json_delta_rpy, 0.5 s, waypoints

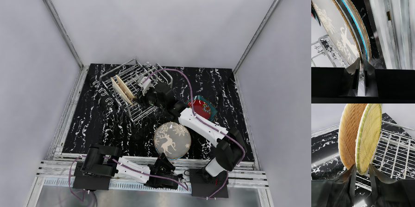R 313 89 283, 45 86 -24, 89 -46 3, 22. L 90 -64 43, 68 -38 -63, -53 33 -78, 6. Camera -144 -25 994, 51 2 -86, 5 -100 1

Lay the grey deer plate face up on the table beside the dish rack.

{"right": {"grip": 0.26}, "left": {"position": {"x": -1.0, "y": 1.1, "z": 39.2}, "rotation": {"roll": -4.3, "pitch": -6.9, "yaw": 0.7}, "grip": 0.00}}
